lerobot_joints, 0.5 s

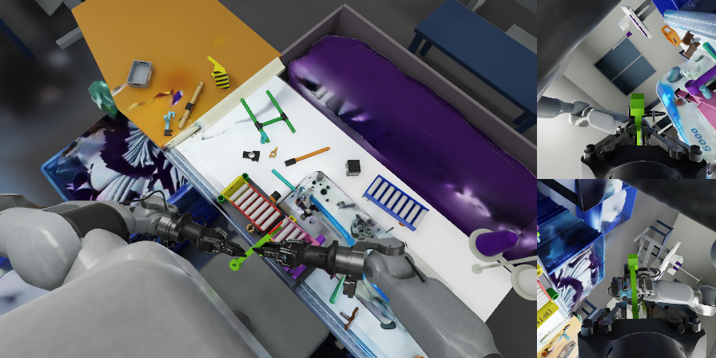R joints 22 54 -100 97 -85 12 50, 216 84 220, -54 78 -31, -64 -14 76, 23. L joints -77 43 165 -99 113 10 -66, 181 99 194, 38 -91 15, 63 14 -76, 8. Camera 137 -34 1086, 24 25 -94, 73 -69 0
{"right_j1.pos": 22.5, "right_j2.pos": 53.9, "right_j3.pos": -99.8, "right_j4.pos": 96.5, "right_j5.pos": -85.4, "right_j6.pos": 11.9, "right_j7.pos": 50.4, "right_grip.pos": 26, "left_j1.pos": -76.8, "left_j2.pos": 43.3, "left_j3.pos": 165.1, "left_j4.pos": -99.1, "left_j5.pos": 112.9, "left_j6.pos": 9.7, "left_j7.pos": -65.8, "left_grip.pos": 9}

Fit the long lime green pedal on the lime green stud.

{"right_j1.pos": 22.5, "right_j2.pos": 53.9, "right_j3.pos": -99.7, "right_j4.pos": 96.7, "right_j5.pos": -85.4, "right_j6.pos": 11.8, "right_j7.pos": 50.4, "right_grip.pos": 0, "left_j1.pos": -76.7, "left_j2.pos": 43.3, "left_j3.pos": 165.1, "left_j4.pos": -99.2, "left_j5.pos": 112.9, "left_j6.pos": 9.7, "left_j7.pos": -65.7, "left_grip.pos": 0}
